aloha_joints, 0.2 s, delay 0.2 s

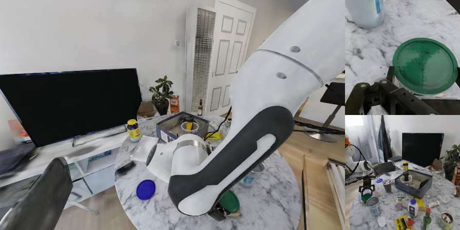R joints 39 49 -2 -96 -5 99 -6, 369 245 48, -52 -52 -68, -70 71 0, 84. Camera 330 533 530, 65 -61 -44, -69 -72 -3
[0.675, 0.850, -0.043, -1.680, -0.083, 1.737, -0.102, 0.96]

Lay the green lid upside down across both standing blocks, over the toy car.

[0.676, 1.000, -0.042, -1.485, -0.082, 1.553, -0.105, 0.50]
